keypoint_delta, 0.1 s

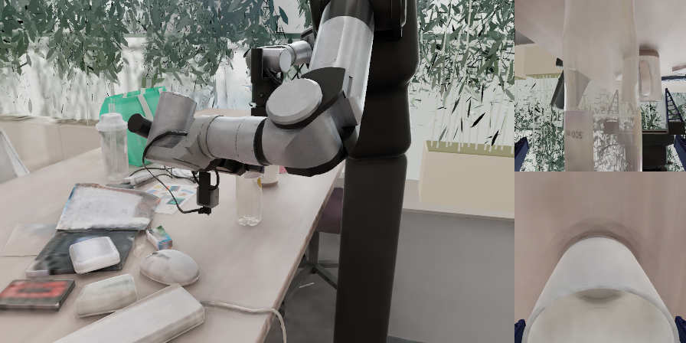R 28 358 1233, 0 100 0, 95 0 -31, 103. L -35 300 928, 40 53 75, -88 1 47, 103. Camera 450, 0 31 95, 100 0 0

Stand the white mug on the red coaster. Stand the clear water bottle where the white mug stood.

R500500500500500500500500500 L507509513500500501499500500
